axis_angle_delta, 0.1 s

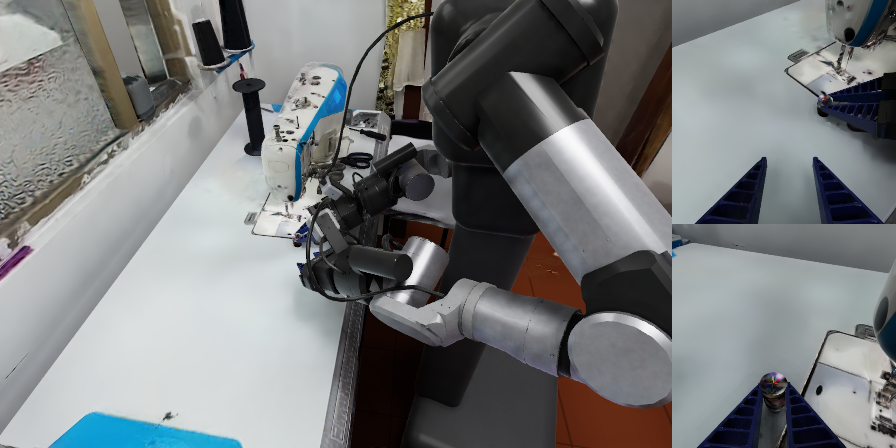R 331 103 27, 70 63 -34, 67 -75 0, 20. L 254 200 79, 80 -38 -47, -43 -90 0, 40. Camera -20 658 652, 31 -67 -67, -91 -41 -1

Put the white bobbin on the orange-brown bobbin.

right position: 0.0 0.0 0.0; rotation: 0.50 -0.57 -0.66 0.1; gripper: 1.1
left position: 0.0 0.0 0.0; rotation: -0.89 -0.17 0.42 0.1; gripper: 4.0
